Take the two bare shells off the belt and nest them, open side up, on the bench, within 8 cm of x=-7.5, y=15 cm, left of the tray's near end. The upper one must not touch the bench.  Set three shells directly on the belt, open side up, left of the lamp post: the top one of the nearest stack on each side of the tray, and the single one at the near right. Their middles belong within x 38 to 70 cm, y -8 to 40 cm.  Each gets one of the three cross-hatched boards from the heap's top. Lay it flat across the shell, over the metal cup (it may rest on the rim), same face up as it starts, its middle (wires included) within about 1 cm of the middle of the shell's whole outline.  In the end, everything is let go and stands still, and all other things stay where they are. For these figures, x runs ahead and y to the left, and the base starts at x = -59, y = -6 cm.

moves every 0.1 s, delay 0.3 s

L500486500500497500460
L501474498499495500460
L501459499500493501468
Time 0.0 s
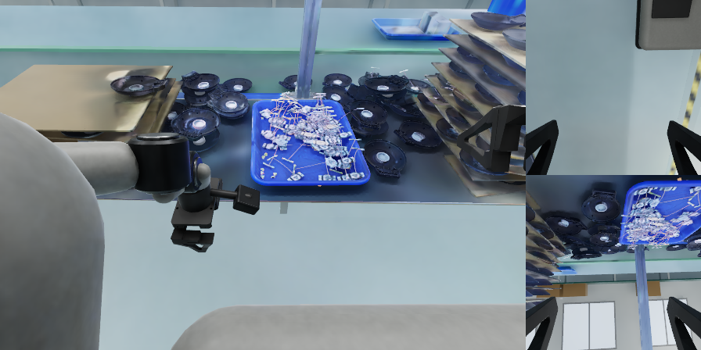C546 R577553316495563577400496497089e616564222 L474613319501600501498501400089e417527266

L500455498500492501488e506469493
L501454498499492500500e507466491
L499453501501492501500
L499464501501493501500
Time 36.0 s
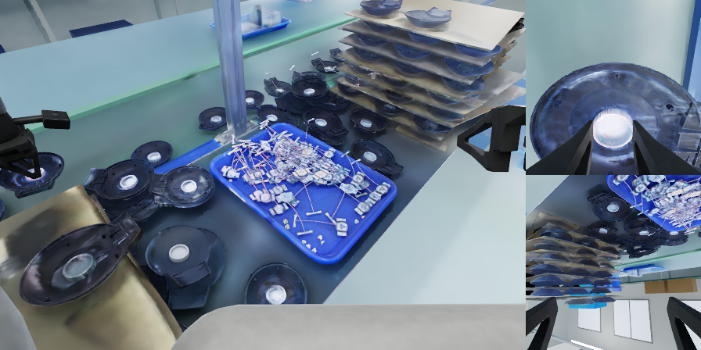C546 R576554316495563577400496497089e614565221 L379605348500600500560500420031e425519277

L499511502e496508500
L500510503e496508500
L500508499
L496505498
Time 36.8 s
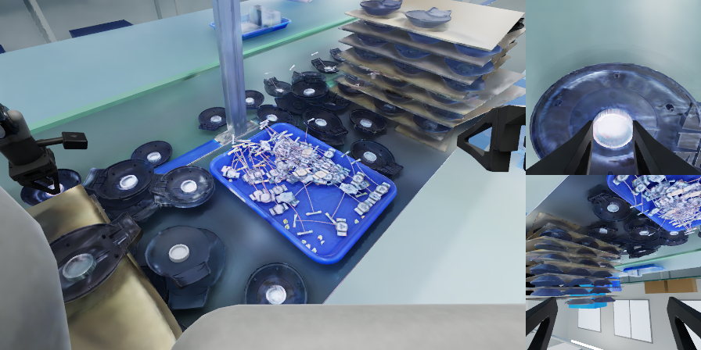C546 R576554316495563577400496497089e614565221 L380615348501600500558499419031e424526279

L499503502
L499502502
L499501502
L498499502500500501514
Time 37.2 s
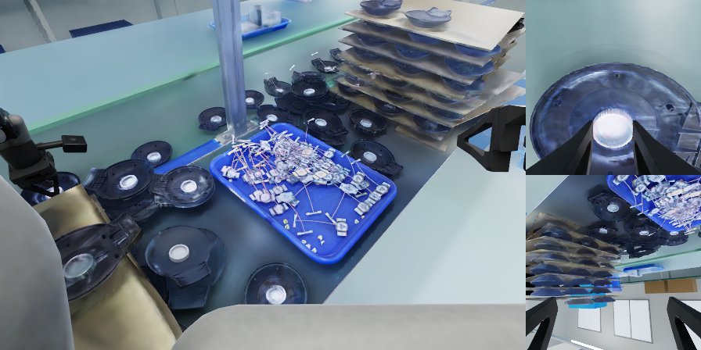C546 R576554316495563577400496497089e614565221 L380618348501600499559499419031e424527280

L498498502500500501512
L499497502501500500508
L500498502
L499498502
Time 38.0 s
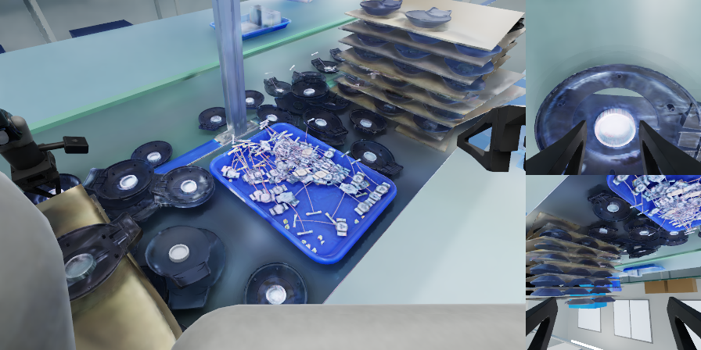C546 R576554316495563577400496497089e614565221 L380618348500600500559500419042e424527280

hold
L501484500
L501468500
L513458509
L524460516500500500500
L534478519
L538492521
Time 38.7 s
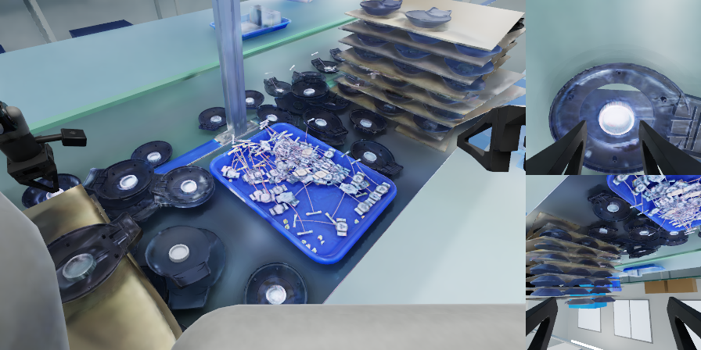C546 R576554316495563577400496497089e614565221 L380609350499600501559501419042e425523279

L536499518
L534499518499501500500
L534497519
L535497520
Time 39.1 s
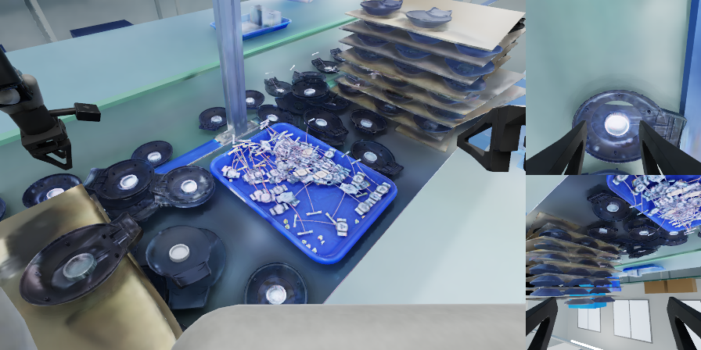C546 R576554316495563577400496497089e614565221 L392603357500600501558501419042e427519280

L535498519499501499500
L535497519
L535495520500501499500
L532495519
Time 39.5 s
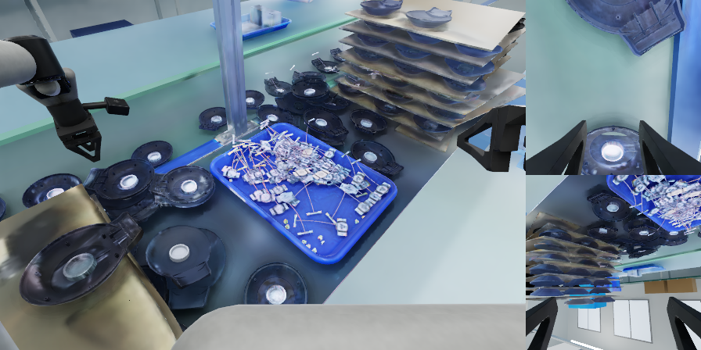C546 R576554316495563577400496497089e614565221 L406603365499600500557501418042e432519285

L528497516
L523497512499501500500
L519498509e506504507
L514497507e503503504
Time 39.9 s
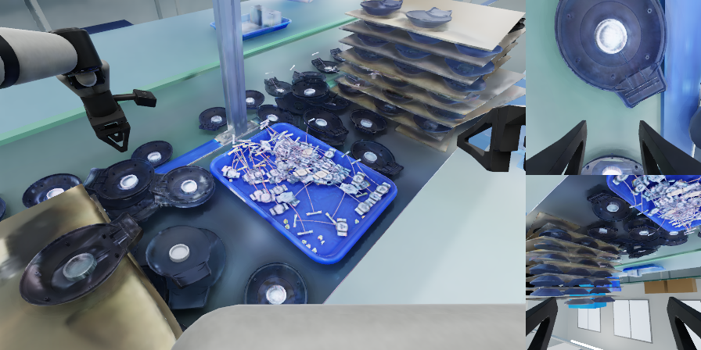C546 R576554316495563577400496497089e614565221 L418602373500600501556501417042e437520290

L512500504
L510503501
L510502502
L508499502
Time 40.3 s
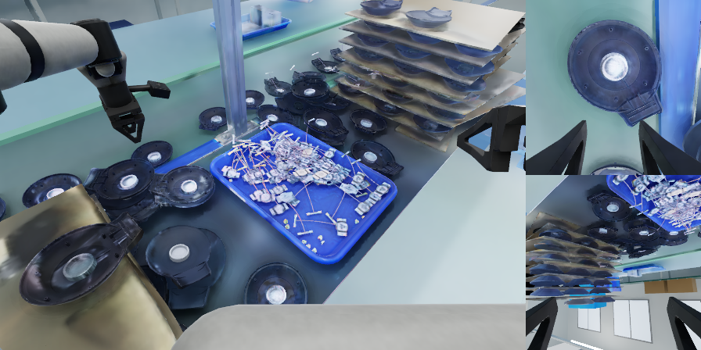C546 R576554316495563577400496497089e614565221 L423600377500600502555502416042e439521293

L506500501
L506500501
L505499501
L506500501
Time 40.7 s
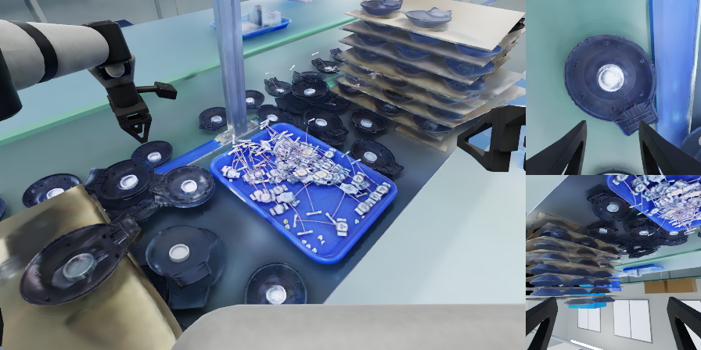C546 R576554316495563577400496497089e614565221 L426601378500600501554501416042e441522294

L505500501
L504500500
L502501498
L501501498
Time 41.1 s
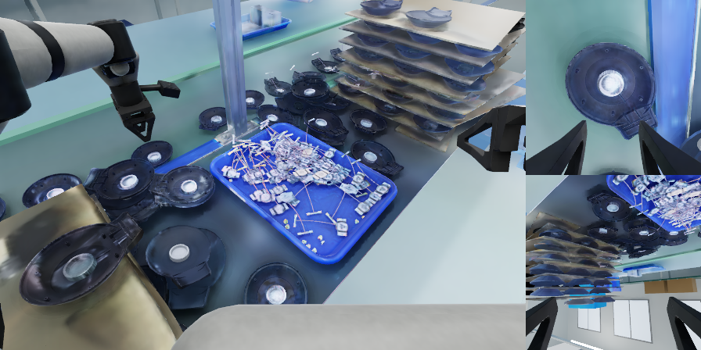C546 R576554316495563577400496497089e614565221 L428600380500600501554501416042e442522295

L500501498
L500500498
hold
hold
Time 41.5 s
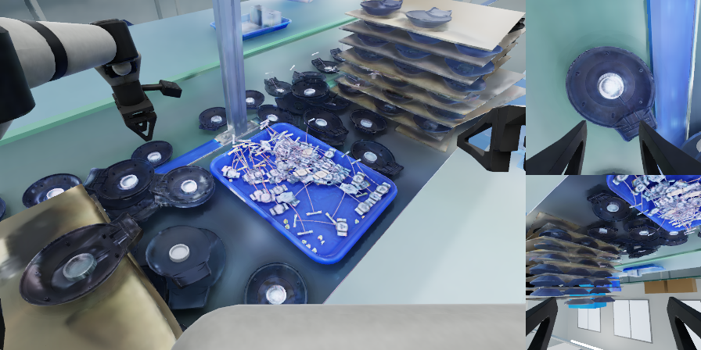C546 R576554316495563577400496497089e614565221 L428600379500600501554501416042e442522295

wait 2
L500514501500498500500
L499526502500496500500
L499531501500496500500
L499526501
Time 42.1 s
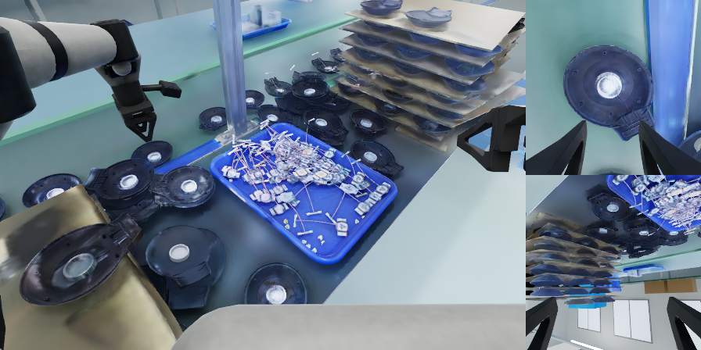C546 R576554316495563577400496497089e614565221 L428601379500600500555500417042e443523296

L499519502501498501500
L499515503
L499510503
L499509501
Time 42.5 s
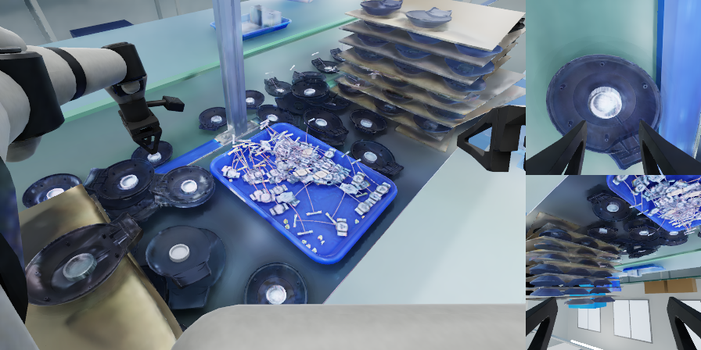C546 R576554316495563577400496497089e614565221 L428611379501600499559499419042e444528298

L498508502
L499507502
L499507502
L500506502
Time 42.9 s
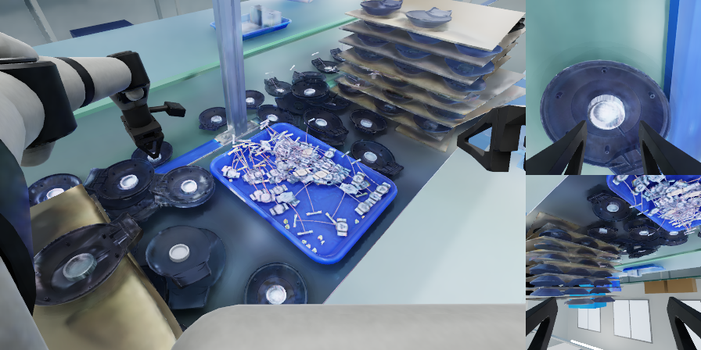C546 R576554316495563577400496497089e614565221 L428615379501600499561499420042e445531299

L500506503
L500504503
L500504502
L500503502
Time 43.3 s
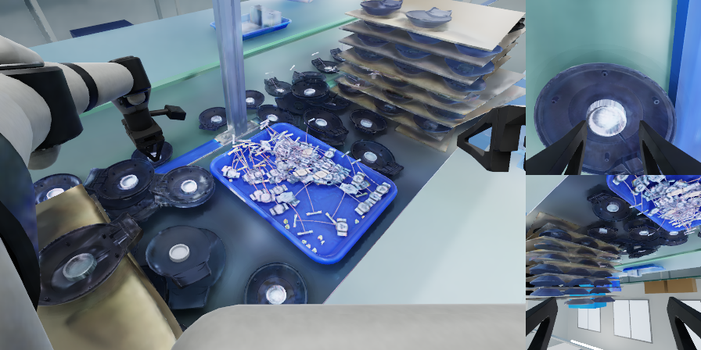C546 R576554316495563577400496497089e614565221 L428618379500600499561499421042e446532300

L500502502501500500475
L500502502501500500475
L500501502501501500487
L500501502501501500489
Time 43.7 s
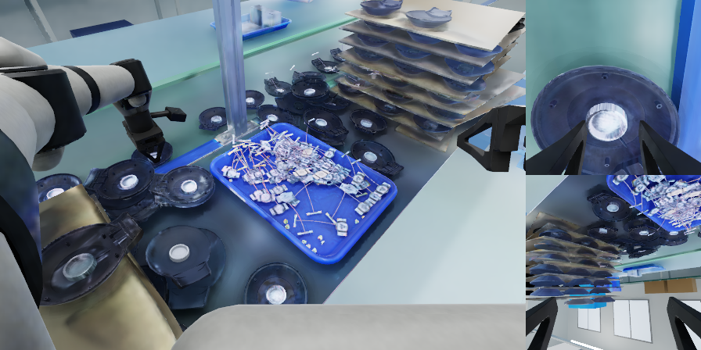C546 R576554316495563577400496497089e614565221 L428619379500600499561499421031e446533300

L500501502501501500489
L499501501500500500489
hold
hold
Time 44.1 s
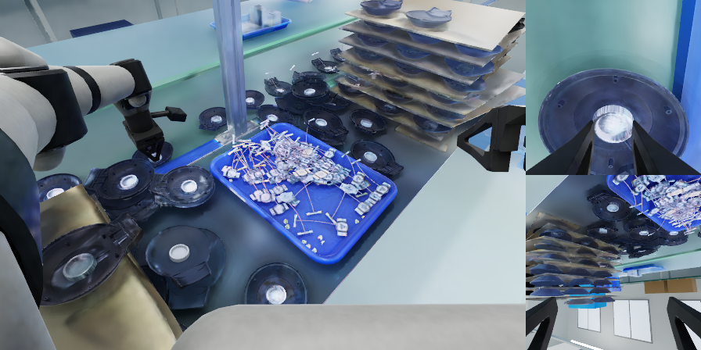C546 R576554316495563577400496497089e614565221 L428619379500600499561499421029e446533300

hold
hold
L501483499
L501465497
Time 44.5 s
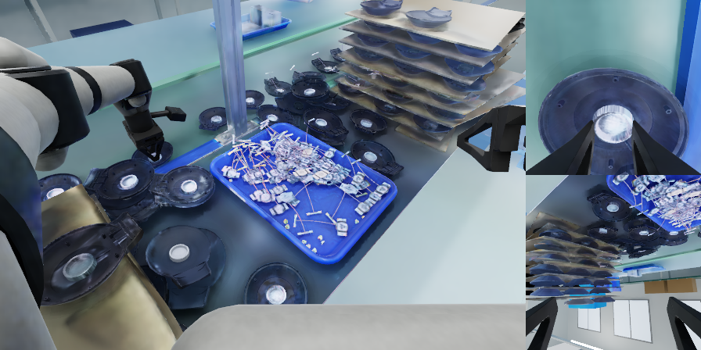C546 R576554316495563577400496497089e614565221 L428619380500600500561500421029e446532300

L500445495
L494435493
L504445483501503501490
L516457475501508501490
L522475474501510500490
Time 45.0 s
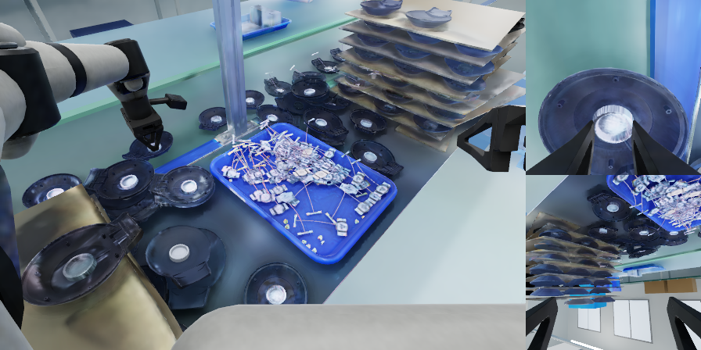C546 R576554316495563577400496497089e614565221 L430606379501600500559499419029e443525296

L521487476501509501490
L520494476501510501490
L512496484500506501490
L512494486501506500490
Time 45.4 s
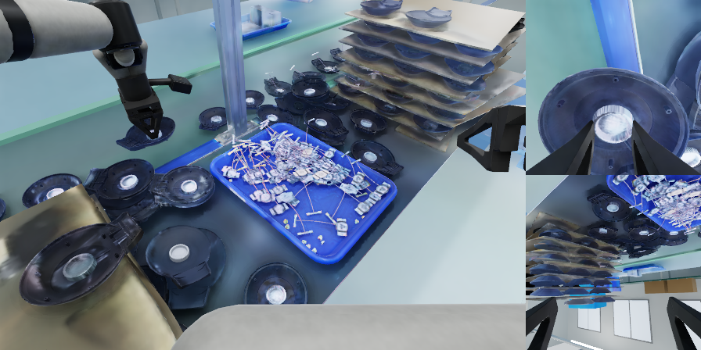C546 R576554316495563577400496497089e614565221 L439593370501600500548499412029e437513287

L518494480501508500490
L526496475501511500490
L516495486501507500490
L513495485501507500490e493496489
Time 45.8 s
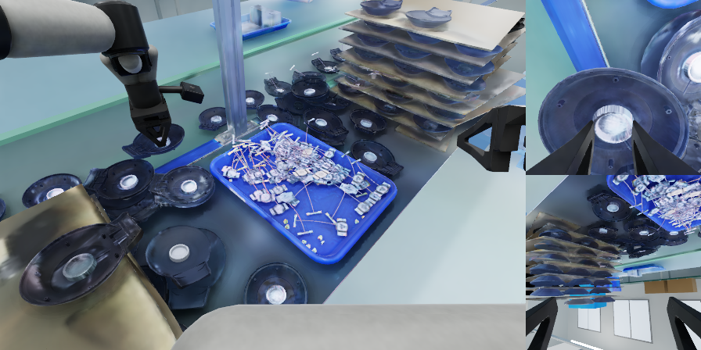C546 R576554316495563577400496497089e614565221 L447593360501600499535499406029e434509281

L516497478501509501490e492495486
L523498473500511501490
L513496486501507501490
L510496484502506501490
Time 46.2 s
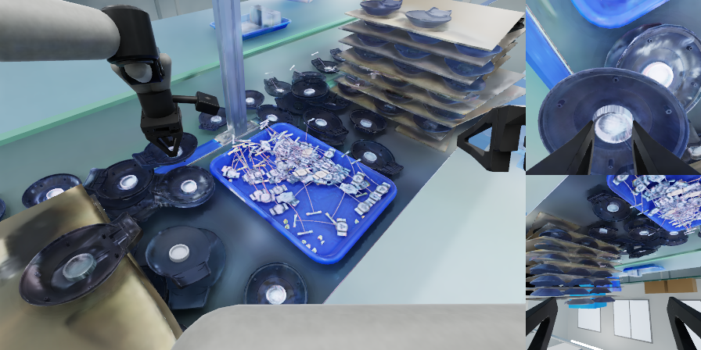C546 R576554316495563577400496497089e614565221 L456592352501600499522498402029e432506276

L513498478502507501490
L521498471500509500490
L512497484501505500490
L510497483501505500490
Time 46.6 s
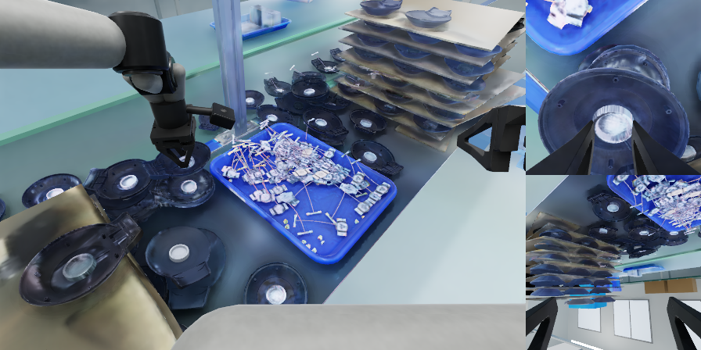C546 R576554316495563577400496497089e614565221 L463592343500600499510499400029e431504272

L513499476501506501490
L520499469501509500490
L511498482501505500490
L508498483501504501490
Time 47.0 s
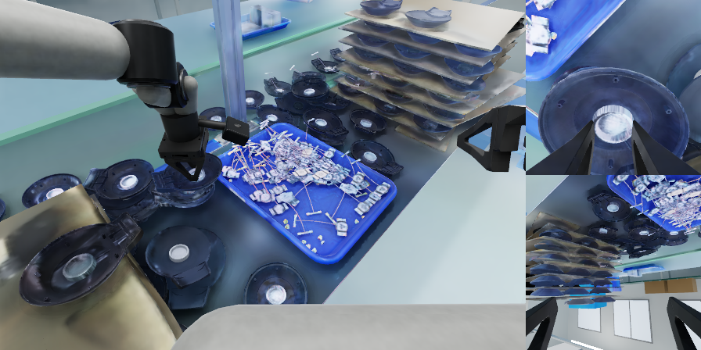C546 R576554316495563577400496497089e614565221 L470593334500600499499499400029e430502268

L511499476501506501490
L518500468501509500490
L508498482502505501490
L508498483502504501490
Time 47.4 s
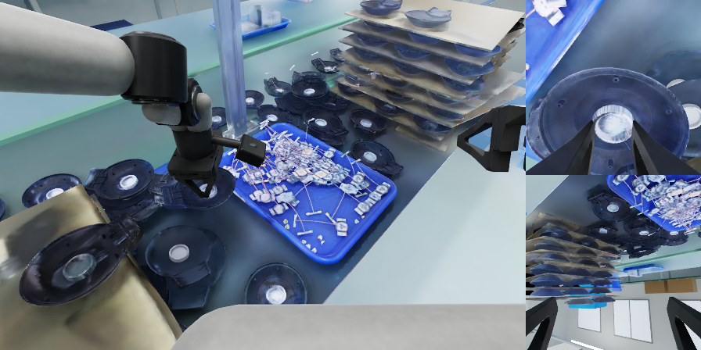C546 R576554316495563577400496497089e614565221 L476593326501600499490499400029e430500265

L511499477502506501490
L517501468500508501490
L508499483501504501490
L508499485502504501490
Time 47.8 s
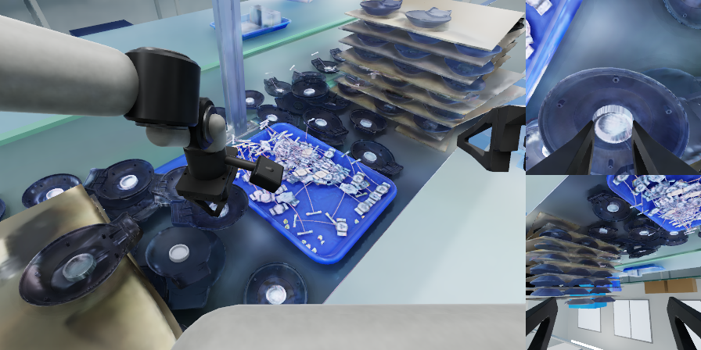C546 R576554316495563577400496497089e614565221 L482593315501600499480499402029e429499261

L509500481502505501490
L512501476500506501490
L508500485501504501490e509490495
L505499490502503501490e510488495
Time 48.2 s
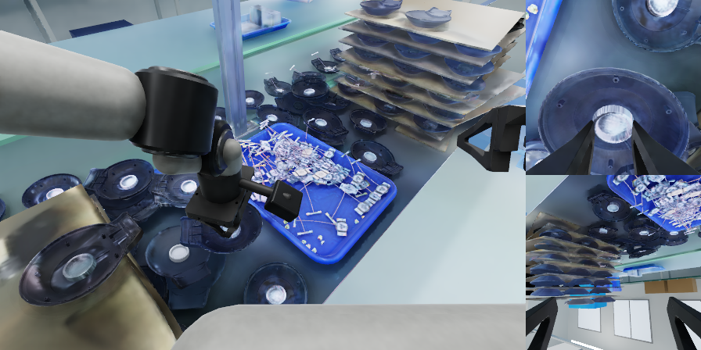C546 R576554316495563577400496497089e614565221 L489594304501600499470499405029e430497259

L505498492502503501490
L504498493501503500490
L504500491
L502500493500501501490e509491496
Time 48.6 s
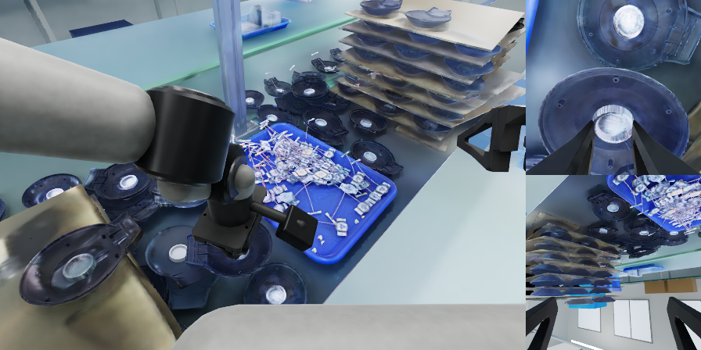C546 R576554316495563577400496497089e614565221 L491594299500600500466499406029e432495258

L502500495e511489496
L502499498502502501490
L501499499
L501500497
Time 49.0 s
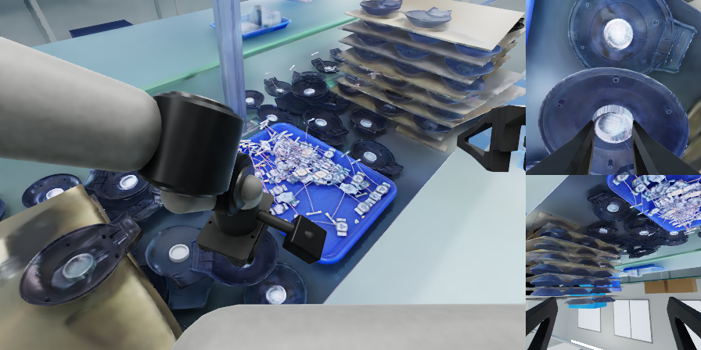C546 R576554316495563577400496497089e614565221 L493594295500600499463499407029e434493258

L502499496500501500490e508492495
L500499498e510490494
L499499502
L498499504
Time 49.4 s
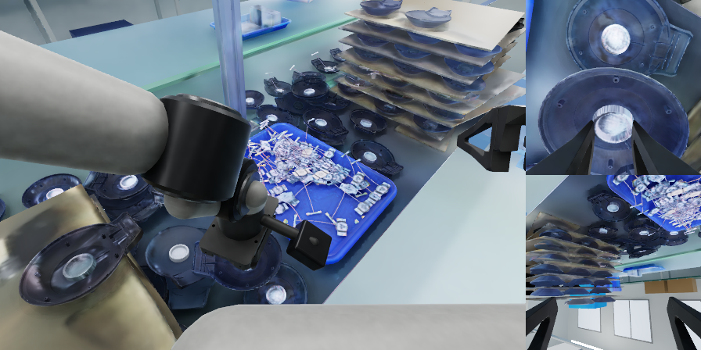C546 R576554316495563577400496497089e614565221 L494594294500600499461499408029e436491257

hold
hold
hold
hold
